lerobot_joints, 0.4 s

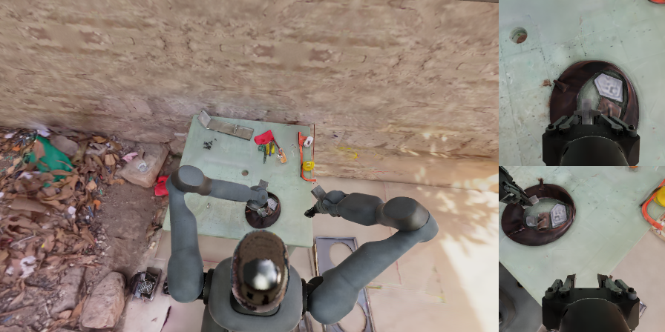R joints 69 50 -138 110 106 -21 -3, 435 -250 127, 19 17 -97, 68 -73 0, 39. L joints -35 -74 97 -94 -151 14 -46, 477 -2 52, 24 -8 -97, -29 -96 0, 17. Camera -87 25 1430, 51 4 -86, 10 -99 2
{"right_j1.pos": 69.4, "right_j2.pos": 49.8, "right_j3.pos": -137.5, "right_j4.pos": 109.6, "right_j5.pos": 106.2, "right_j6.pos": -21.0, "right_j7.pos": -2.6, "right_grip.pos": 38, "left_j1.pos": -34.9, "left_j2.pos": -74.3, "left_j3.pos": 97.1, "left_j4.pos": -93.7, "left_j5.pos": -151.1, "left_j6.pos": 13.8, "left_j7.pos": -46.0, "left_grip.pos": 17}

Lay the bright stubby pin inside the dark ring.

{"right_j1.pos": 69.4, "right_j2.pos": 49.8, "right_j3.pos": -137.5, "right_j4.pos": 109.6, "right_j5.pos": 106.2, "right_j6.pos": -21.0, "right_j7.pos": -2.6, "right_grip.pos": 37, "left_j1.pos": -29.8, "left_j2.pos": -73.5, "left_j3.pos": 91.6, "left_j4.pos": -92.1, "left_j5.pos": -150.7, "left_j6.pos": 12.2, "left_j7.pos": -52.0, "left_grip.pos": 0}
